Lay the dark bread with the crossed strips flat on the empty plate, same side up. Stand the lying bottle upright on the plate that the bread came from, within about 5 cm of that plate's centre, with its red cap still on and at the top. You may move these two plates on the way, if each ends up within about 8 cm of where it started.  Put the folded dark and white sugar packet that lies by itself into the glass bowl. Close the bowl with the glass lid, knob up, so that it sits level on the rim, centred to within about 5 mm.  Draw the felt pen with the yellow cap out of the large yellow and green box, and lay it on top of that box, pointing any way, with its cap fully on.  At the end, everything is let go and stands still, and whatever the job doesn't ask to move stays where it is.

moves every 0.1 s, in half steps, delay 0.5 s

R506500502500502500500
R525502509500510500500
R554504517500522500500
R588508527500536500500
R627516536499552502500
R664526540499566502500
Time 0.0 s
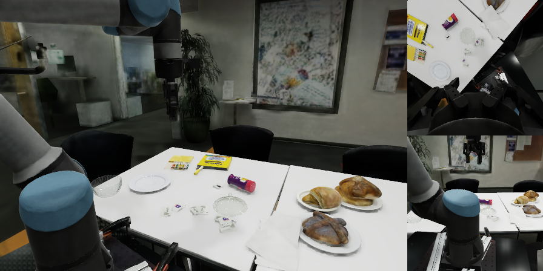C516 R476536415499600502523502403085

R699540544497580501500
R731558543497592501500
R756578539497600501500
R703568526497578501500
R714586518499584502500
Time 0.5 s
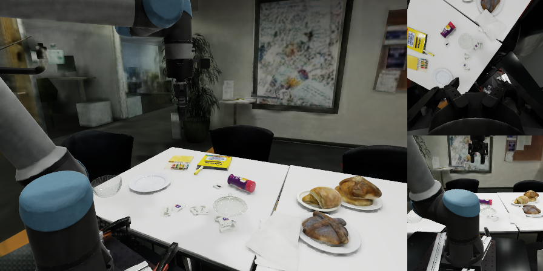C516 R485537418499600502510502401085

R724606508500588500500
R679590503500570500500
R699614495498580499500
R711636485497586501500
R668614485497570501500
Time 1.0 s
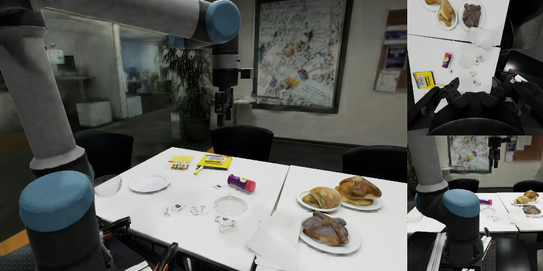C516 R518545425499600501466501406085

R681636474499576502500
R682652464499580502500
R689674456500586500500
R647642462500568500500
R638646457500566500500
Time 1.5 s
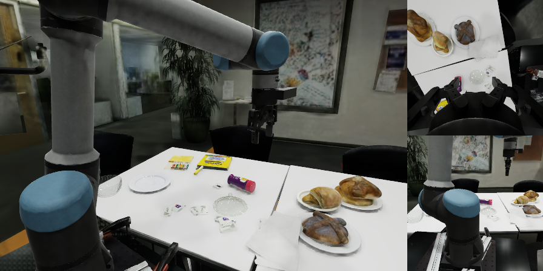C516 R548560425500600501431501428085

R624642454499562502500
R614640453499558502500
R598628456499552502500
R572602464499540502500
R545570473497526501500
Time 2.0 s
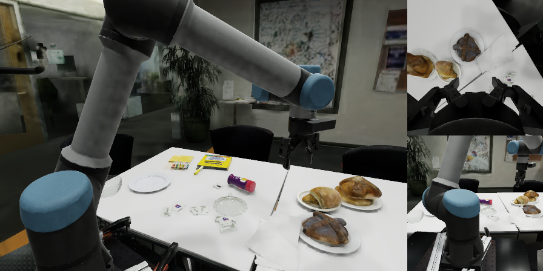C516 R573579421500600501409500458085

R525542483498516499500
R512524489500508500500
R506514494
R501510496
R501508498
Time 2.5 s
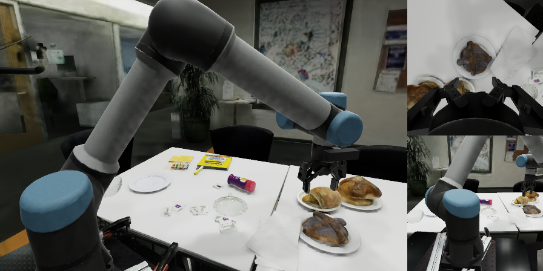C516 R591600415500600500401500488085

R499506497
R498504499
hold
hold
hold
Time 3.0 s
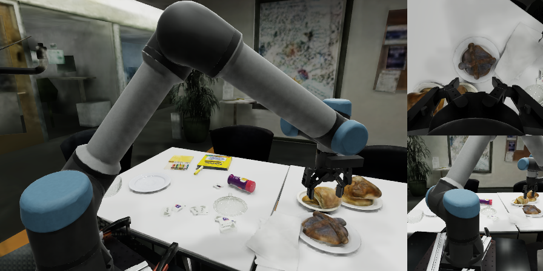C516 R593603413500600500400500492085

hold
R497512501499500502462
R496524501499500502462
R496536501499500502462
R496538501
R496542501498500499474
R497544501498500499489
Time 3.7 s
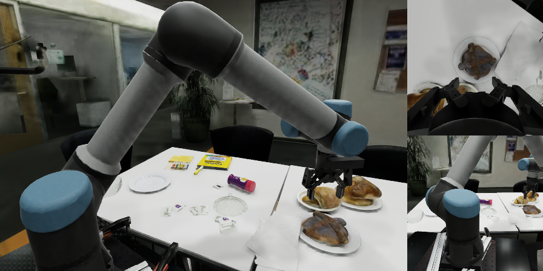C516 R593604413500600500400500493085

R497542501
R497544501
R497544501
R499538502
R499530502
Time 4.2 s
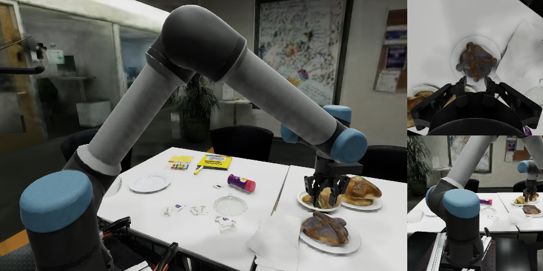C516 R593609413499600500400499493047

R499524502
R499516502
R499510502
R500506500500500500460
R500502500500500500460
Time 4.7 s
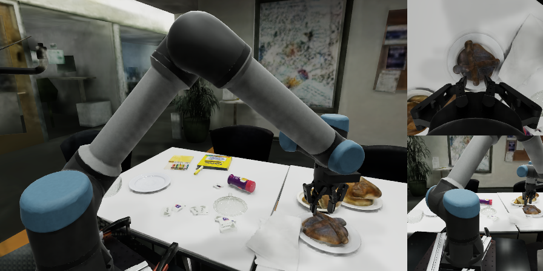C516 R592615413500600500400500493047

R500502500500500500460
hold
R500500500500500500465
R500500500500500500479
R500500500500500500484
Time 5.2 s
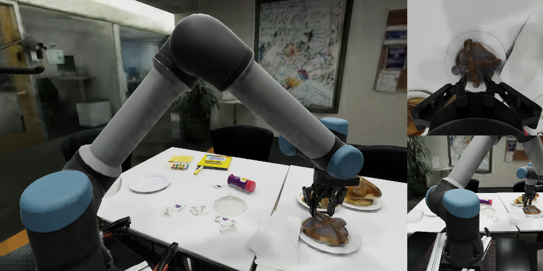C516 R592617413500600500400500493047

R500500500500500500484
R500500500500500500484
hold
hold
hold
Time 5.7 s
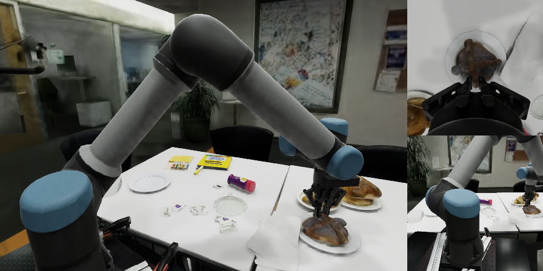C516 R592618413500600500400500493015

hold
R500488500
R500476500
R500464500
R500462500
R502454501
R504448501
R506442502
R506448502
R504446501
R501444498
R497440497
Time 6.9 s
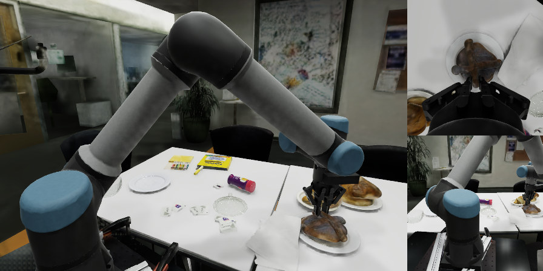C516 R592615413498600500400498493015

R497444497
R491444495
R487446493
R484446490
R481446489
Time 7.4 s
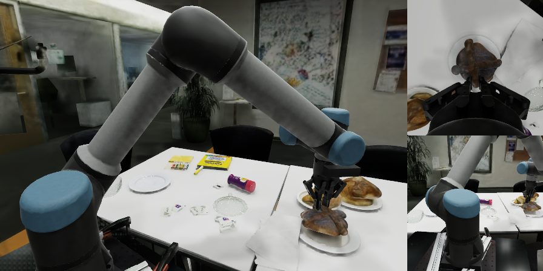C516 R591609413498600500400498493015

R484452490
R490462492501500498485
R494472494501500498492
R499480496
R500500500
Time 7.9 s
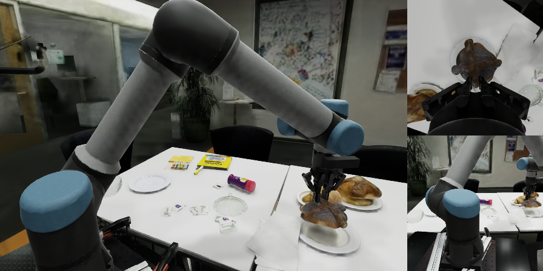C516 R589603413499600500400499493015

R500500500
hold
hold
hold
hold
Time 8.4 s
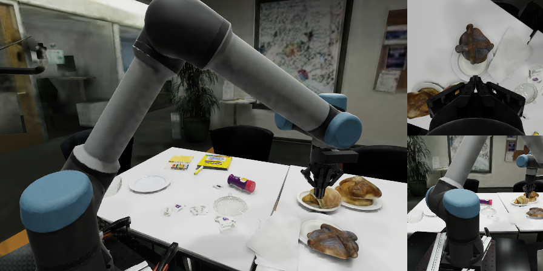C516 R587599412499600500400499493001

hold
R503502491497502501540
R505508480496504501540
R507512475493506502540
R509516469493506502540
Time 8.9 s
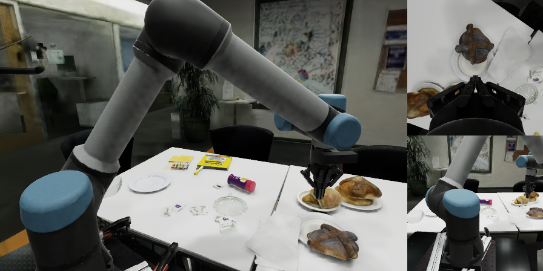C516 R587600412499600500400499493001

R509518467491506501540
R509518467494506500540
R508518471494506500540
R507516473494506500540
R507516475494506500535
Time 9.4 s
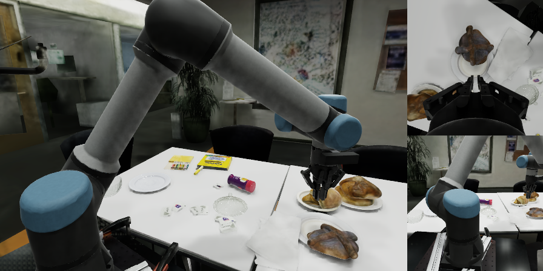C516 R588600411499600499400499494012

R506516477494506500522
R505516479496504501507
R505514480496504501500
R505514480
R503512484
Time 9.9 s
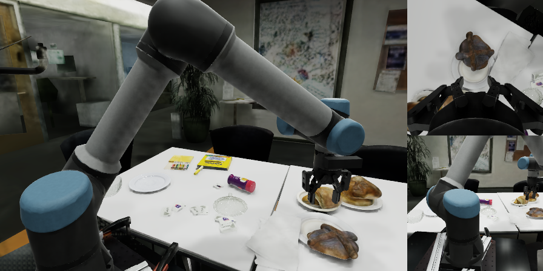C516 R589602406499600495400499497070

R503512484496502501500
R501512485
R501510485
R502510488497504501500
R502510488
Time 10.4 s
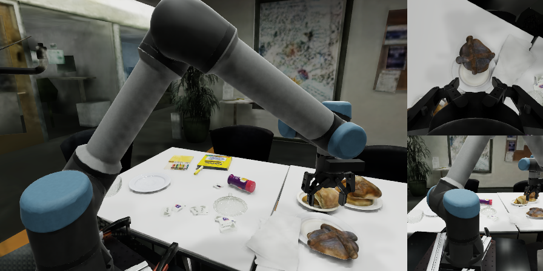C516 R590604403499600493400499499084

R501510490
R501508490
R501508490497502501500
R501508490
R501508490
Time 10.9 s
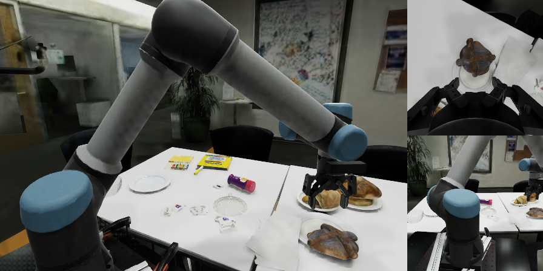C516 R590605402499600491400499500084

R501508490496502501500
R503508491
R503508491
R503508491
R503506492
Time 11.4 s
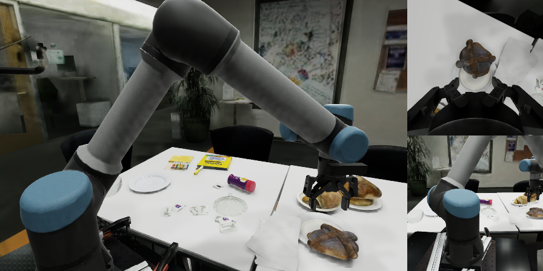C516 R590606400499600491400499501084

R503504492
R502504494
R501504496
R501504498
hold
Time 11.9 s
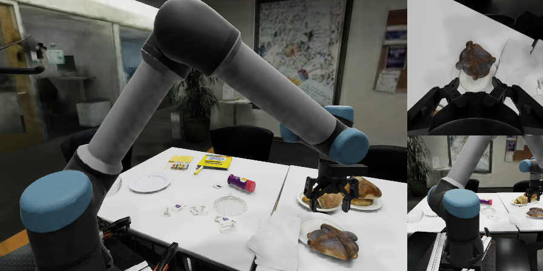C516 R590607399499599489400499502084

hold
hold
hold
hold
hold
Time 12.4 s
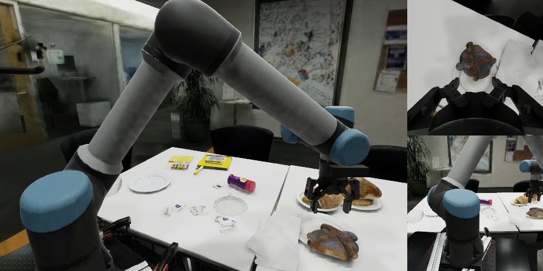C516 R590607399499599489400499502084

R500506500500502500462
R501514498500502500462
R501520498502502501462
R501524496
R501524498502500501474
R499524497502500501489
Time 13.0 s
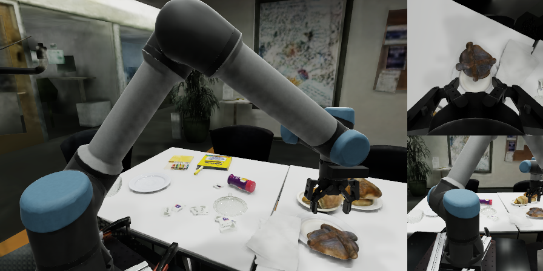C516 R590607399498599489400499502084

R499522497
R497522497
R497520497
R496520499
R496518499
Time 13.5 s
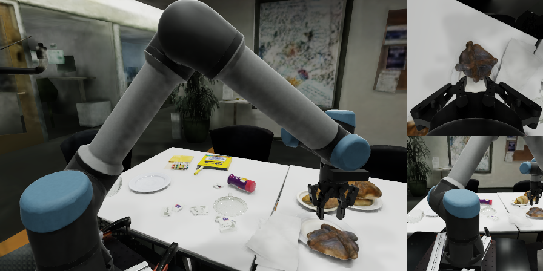C516 R591610398498599489400499503046

R496514499
R496514499
R496512499
R496512499
R496512499
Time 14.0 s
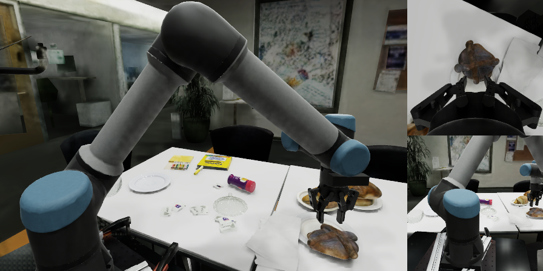C516 R591612398498599490400499503046

R496512499
R496512499
R496512499
R498512499
R498512499
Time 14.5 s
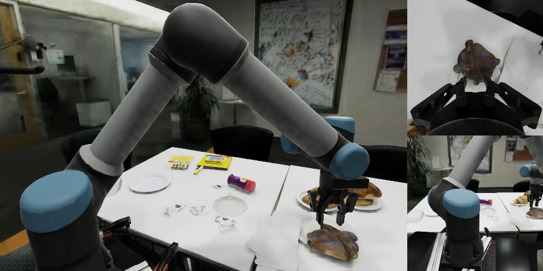C516 R591614398498599490400499503046

R498510499
R496510499
R496510499
R496510499
R496508499
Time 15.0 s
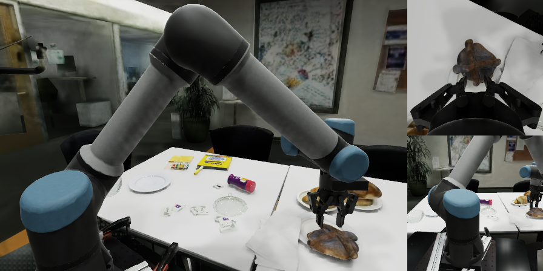C516 R591615398498599490400499503046

R497506501
R497506501
R497504501499500502460
R497504501499500502460
R497502501499500502460
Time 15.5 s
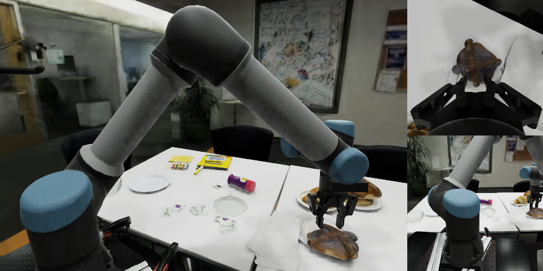C516 R591616398498599490400499503046

hold
R500498500500500500466
R502498501500500500480
R502498501501500498485
R502498501501500498485
